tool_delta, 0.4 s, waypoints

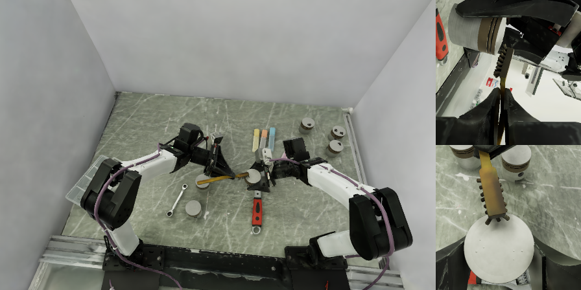R 113 792 352, -94 35 -3, -3 -1 100, 56. L 45 735 348, 95 26 -18, 29 -94 16, 6. Camera 901, 0 85 53, 100 0 0

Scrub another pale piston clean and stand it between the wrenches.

R500500500500500500459 L497507494498499502494
